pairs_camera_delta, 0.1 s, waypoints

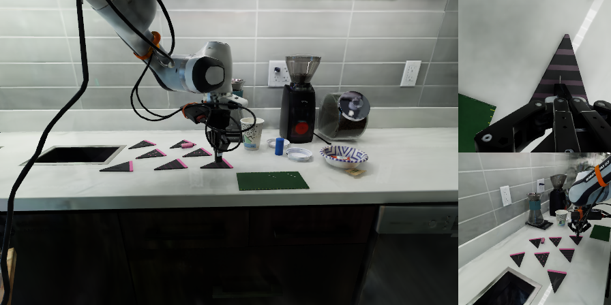R -35 19 809, -1 93 37, -43 -34 84, 1. Camera 351, 0 -93 -38

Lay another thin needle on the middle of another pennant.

position x=-3 y=+3 z=+4 rotation rx=+0.1 ry=+1.6 rz=+0.6 grip=-1
